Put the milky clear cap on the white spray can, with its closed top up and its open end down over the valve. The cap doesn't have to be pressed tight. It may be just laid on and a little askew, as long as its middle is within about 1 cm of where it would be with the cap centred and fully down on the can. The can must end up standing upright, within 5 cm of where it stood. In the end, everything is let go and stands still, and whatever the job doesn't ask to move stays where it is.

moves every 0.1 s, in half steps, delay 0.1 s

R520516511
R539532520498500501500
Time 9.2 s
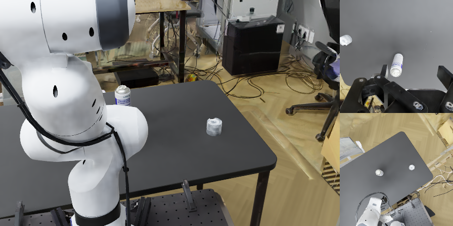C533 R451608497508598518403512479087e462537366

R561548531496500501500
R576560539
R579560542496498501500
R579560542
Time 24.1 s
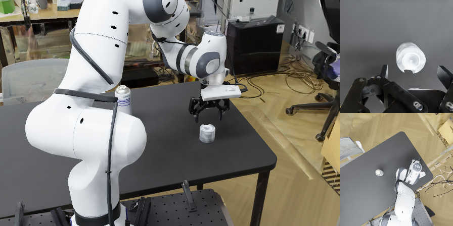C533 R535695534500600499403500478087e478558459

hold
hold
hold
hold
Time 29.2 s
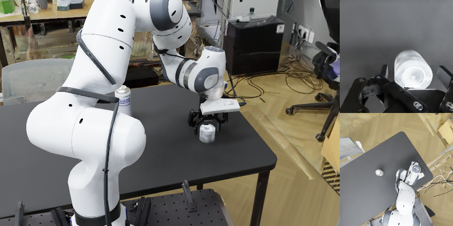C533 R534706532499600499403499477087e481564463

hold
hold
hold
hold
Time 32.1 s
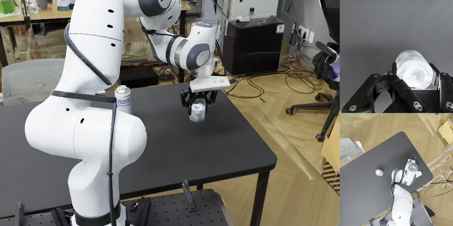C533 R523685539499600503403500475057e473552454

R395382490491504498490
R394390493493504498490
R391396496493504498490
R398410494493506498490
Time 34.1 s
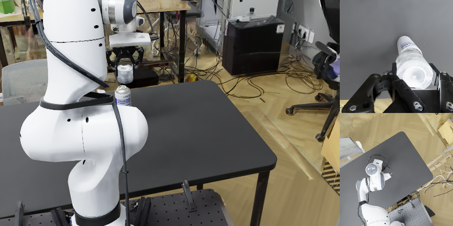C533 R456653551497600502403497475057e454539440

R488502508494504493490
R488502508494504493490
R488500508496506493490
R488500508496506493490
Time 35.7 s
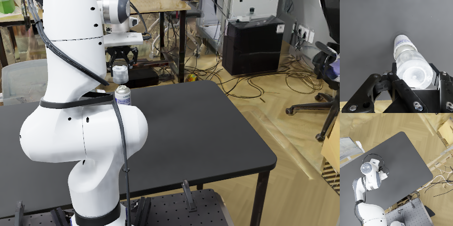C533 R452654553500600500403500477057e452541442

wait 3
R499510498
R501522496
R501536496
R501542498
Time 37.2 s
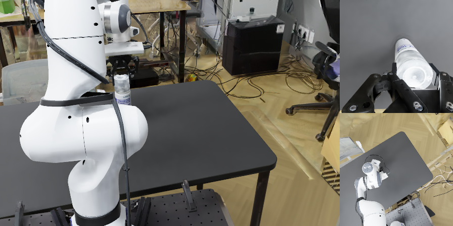C533 R453664552501600497403500477057e452544447

R496518501505498503490
R494514502
R494510502
R496508501
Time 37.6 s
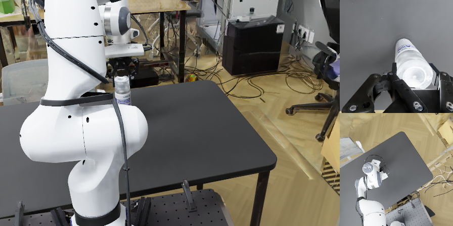C533 R453665552501600498403501477057e452544447

R496508499
R496508499
R496510499
R495508497
R495506497
R496504495
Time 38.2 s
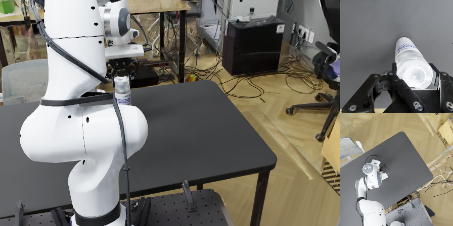C533 R453666552501600499403501477057e452544447

hold
hold
hold
R498498499
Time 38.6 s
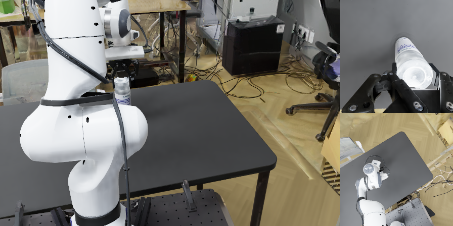C533 R453666552500600500403500477057e452544447

hold
hold
hold
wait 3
R499498498500500500522
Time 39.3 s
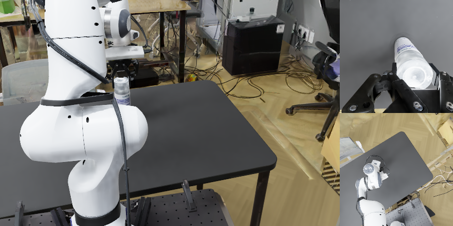C533 R452666552500600500403500477057e452544447

R499498498500500500522
R499498498500500500522
R502496501500500500516
R504494505502502499507
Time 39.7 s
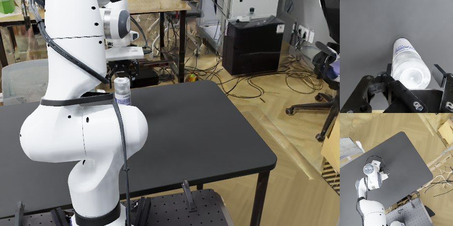C533 R452667551500600499403499476076e452544447

R504494505
R504494505
R505496503
R504498501
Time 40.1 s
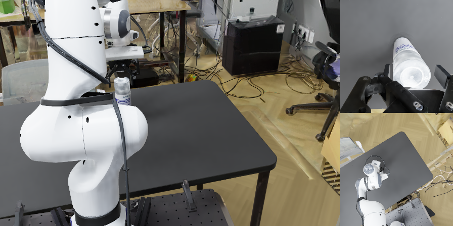C533 R452666552499600500403499477080e452544447

hold
hold
hold
R500470500499500498507
R500440500499500498507
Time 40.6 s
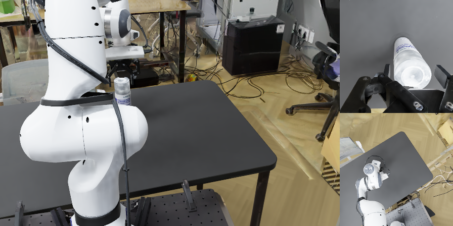C533 R452666552499600500403499477081e452543446

R500398500499500498505
R501366496
R502392493
R505432490495500495500
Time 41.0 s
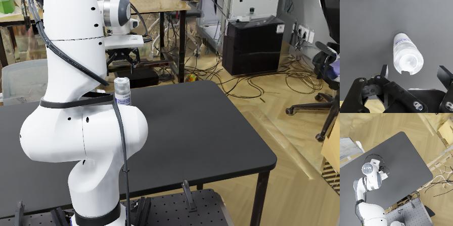C533 R452653553498600502403498477087e453541442

R507474490495500495500
R508500491492500494500
R507508494492500494500
R507508496494500493500
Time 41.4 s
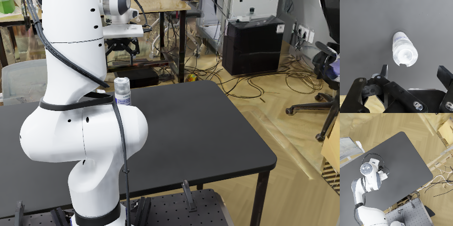C533 R452646552497600502403498477087e453539438

R506506500496500495500
R503504503
R500502506
R500500506
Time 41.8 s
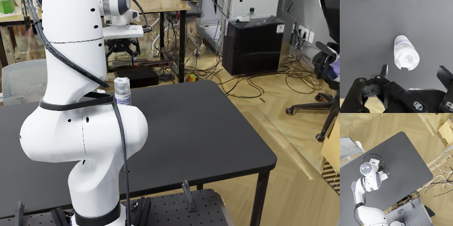C533 R453647551499600500403499477087e453539439

R499500504
hold
hold
hold
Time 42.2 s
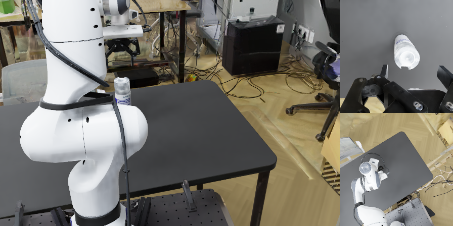C533 R452647552500600500403500477087e453539439

hold
hold
hold
hold
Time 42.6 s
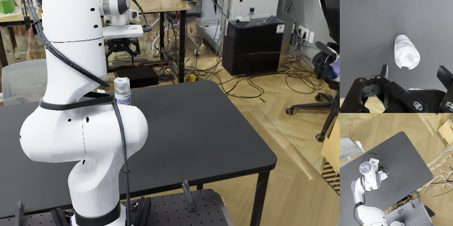C533 R453647552500600500403500477087e453539440

hold
hold
hold
hold
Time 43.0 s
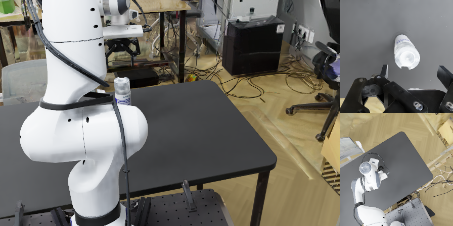C533 R453647552500600500403500477087e453539440

hold
hold
hold
hold
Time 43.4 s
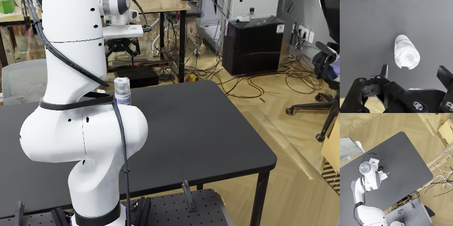C533 R453647552500600500403500477087e453539440

done
